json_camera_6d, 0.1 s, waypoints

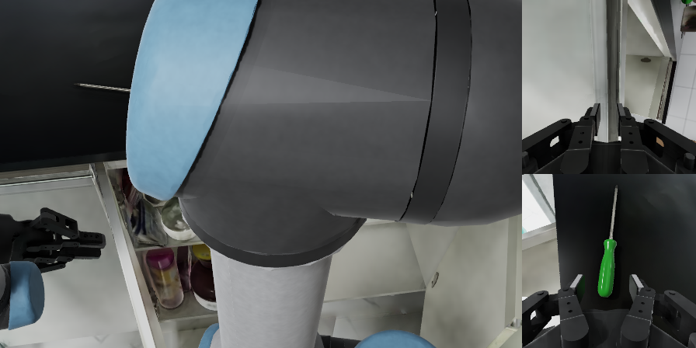R -69 -166 875, -56 46 69, 7 -81 59, 52. L -249 104 831, 85 11 51, 45 -66 -61, 20. Camera 696, 0 -59 -81
{"right": {"position": [-0.069, -0.166, 0.875], "rotation": [-0.826, -0.375, -0.422, 0.066, -0.807, 0.587], "gripper": 0.052}, "left": {"position": [-0.249, 0.104, 0.831], "rotation": [-0.266, -0.745, 0.611, 0.446, -0.658, -0.607], "gripper": 0.020}}

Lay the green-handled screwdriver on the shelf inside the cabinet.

{"right": {"position": [-0.073, -0.160, 0.878], "rotation": [-0.831, -0.392, -0.395, 0.102, -0.805, 0.584], "gripper": 0.052}, "left": {"position": [-0.248, 0.103, 0.831], "rotation": [-0.266, -0.749, 0.607, 0.438, -0.654, -0.616], "gripper": 0.019}}
